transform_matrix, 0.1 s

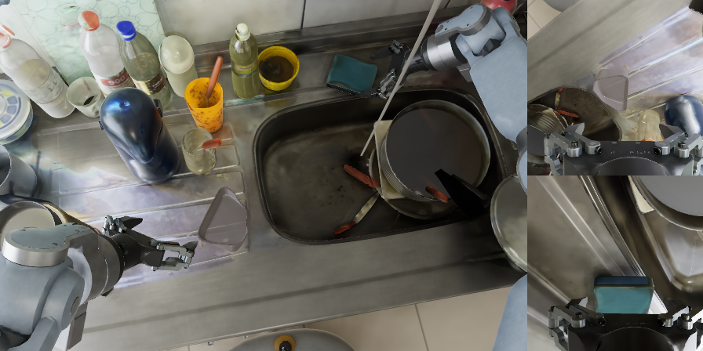R 715 -272 186, 28 55 -79, -89 46 1, 103. L 369 180 394, 35 -34 -87, 52 84 -12, 103. Camera 195 53 1112, 32 -5 -95, -16 -99 0
right matrix: -0.367 -0.888 0.276 0.715 -0.701 0.459 0.546 -0.272 -0.612 0.007 -0.791 0.186; gripper: 0.103
left matrix: -0.777 0.525 0.347 0.369 0.416 0.842 -0.343 0.180 -0.472 -0.122 -0.873 0.394; gripper: 0.103

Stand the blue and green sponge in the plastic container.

right matrix: -0.365 -0.887 0.284 0.720 -0.698 0.462 0.547 -0.267 -0.616 0.002 -0.788 0.180
